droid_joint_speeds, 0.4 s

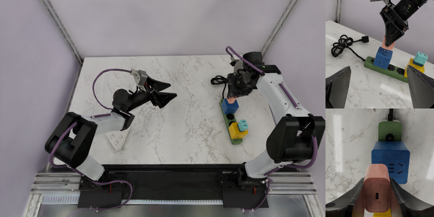R joints -1 94 80 -51 -5 -4, 362 -286 153, 43 11 -89, 12 -99 -7, 27. L joints -27 94 40 72 38 -27, 326 5 254, 39 -89 24, -90 -32 28, 69. Camera -111 15 855, 50 3 -87, 1 -100 -3

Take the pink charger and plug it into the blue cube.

[0.01, 0.00, 0.00, 0.00, 0.02, 0.01, 1.00, 0.00, 0.00, 0.00, 0.00, 0.00, 0.00, 0.20]
